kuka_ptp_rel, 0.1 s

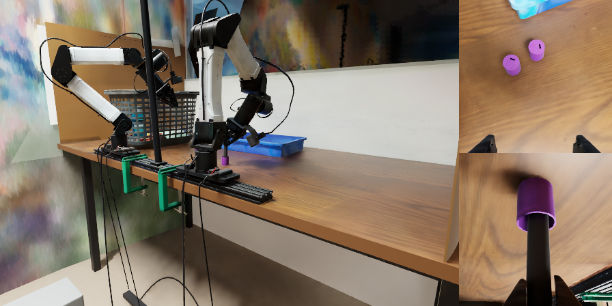R joints 5 92 53 -61 -31 75, 211 -145 85, -19 50 -84, -95 -31 3, 13. L joints -22 44 47 -53 0 -1, 211 167 219, 60 -24 -76, -37 -93 0, 40. Camera -519 -792 242, 74 64 -20, 66 -75 0

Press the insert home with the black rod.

R: PTP_REL {A1 -0.17, A2 0.63, A3 -0.07, A4 0.10, A5 -0.03, A6 -0.13}
R: GRIP(0.0)
L: GRIP(40.1)
